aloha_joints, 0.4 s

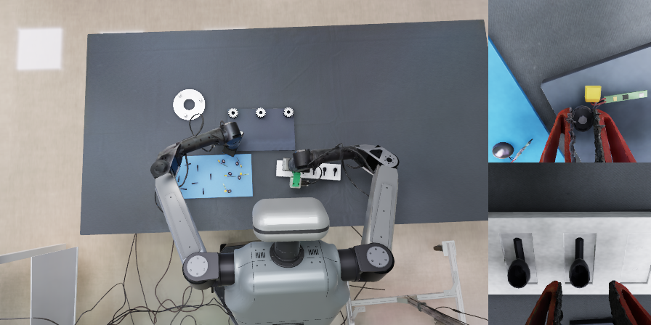R joints 16 154 -59 -27 -92 -78, 337 -98 49, 2 1 -100, 11 99 1, 27. L joints -20 155 -85 20 83 -137, 435 143 22, -2 -1 -100, 91 -42 -1, 12. Camera 170 116 1482, 13 -1 -99, -4 -100 0
[-0.355, 2.710, -1.478, 0.358, 1.441, -2.388, 0.15, 0.288, 2.688, -1.033, -0.469, -1.614, -1.358, 0.33]

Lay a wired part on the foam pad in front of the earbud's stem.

[-0.359, 2.709, -1.472, 0.370, 1.446, -2.386, 0.00, 0.285, 2.688, -1.032, -0.469, -1.614, -1.358, 0.33]
